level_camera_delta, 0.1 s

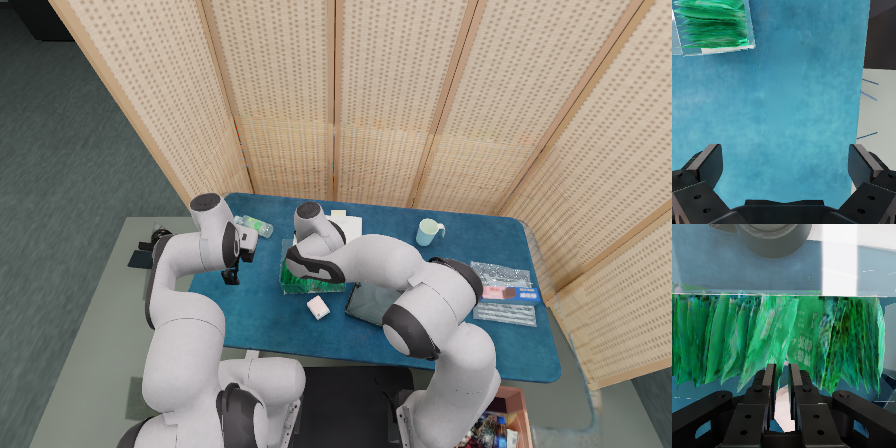R -71 1070 574, -2 100 2, 100 1 6, 9. L -284 928 475, 2 100 -2, -8 -1 -100, 85. Camera 1233, 1 82 57, 100 -2 0

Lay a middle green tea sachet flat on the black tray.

R508446495498500498491 L500500500
